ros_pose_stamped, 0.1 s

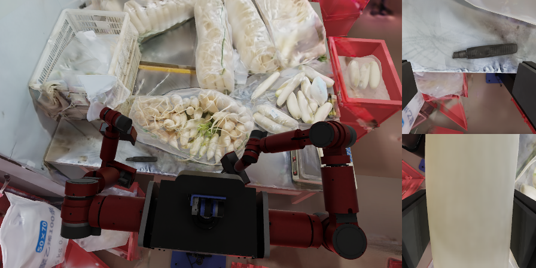R 238 -96 227, 0 20 -98, 86 49 10, 48. L 386 429 204, 3 0 -100, -3 -100 0, 78. Camera -104 13 1317, 45 3 -89, 9 -100 1
right_pose: {position: {x: 0.2377, y: -0.0956, z: 0.2271}, orientation: {x: -0.496, y: -0.862, z: -0.089, w: 0.049}}
right_gripper: {position: 0.0482}
left_pose: {position: {x: 0.3864, y: 0.4290, z: 0.2039}, orientation: {x: 1.000, y: -0.014, z: 0.014, w: 0.002}}
left_gripper: {position: 0.0776}

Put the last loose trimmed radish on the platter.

right_pose: {position: {x: 0.2500, y: -0.1028, z: 0.2254}, orientation: {x: -0.524, y: -0.846, z: -0.085, w: 0.048}}
right_gripper: {position: 0.0041}
